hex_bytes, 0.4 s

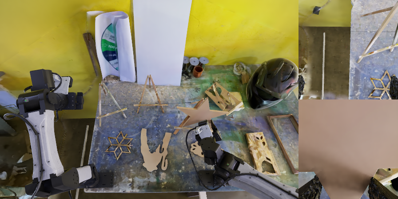R 268 802 334, 11 25 96, 84 -54 4, 53. L -339 643 372, -2 87 50, 100 1 2, 94. Camera 955, -1 86 51, 100 1 0

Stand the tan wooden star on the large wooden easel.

7897CA8367F07E27F68BD800800800800800800000
